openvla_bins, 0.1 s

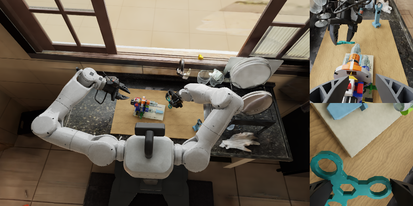R 111 -19 1298, -45 20 87, -59 -80 -13, 67. L -167 -49 1087, 78 34 53, -6 88 -47, 43. Camera 1209, 1 -47 -88

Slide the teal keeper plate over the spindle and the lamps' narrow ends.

127 130 126 121 122 141 72 128 128 128 128 128 128 123
